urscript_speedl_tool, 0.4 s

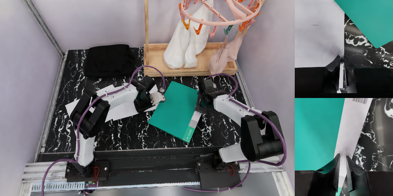R 271 860 391, 9 92 39, 96 2 -27, 14. L -41 874 395, 23 97 6, 30 -1 -95, 8. Camera 899, -1 88 48, 100 1 0

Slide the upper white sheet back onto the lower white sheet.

speedl(in_tool([0.000, 0.000, 0.000, 0.00, 0.00, 0.00]), a=5) # right
rq_move(217) # right
speedl(in_tool([-0.001, 0.000, -0.001, 0.00, 0.00, 0.00]), a=5) # left
rq_move(255) # left
